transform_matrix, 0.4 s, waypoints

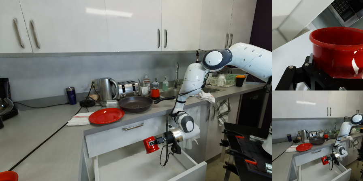R 624 166 -132, 76 63 -17, -41 67 63, 81. Camera 359 716 375, 51 -83 -23, -86 -51 -6
matrix: -0.506 -0.405 0.761 0.624 0.408 0.665 0.625 0.166 -0.760 0.627 -0.171 -0.132; gripper: 0.081

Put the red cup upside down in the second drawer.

matrix: -0.419 -0.608 0.674 0.639 0.089 0.711 0.697 0.218 -0.904 0.352 -0.244 -0.199; gripper: 0.040
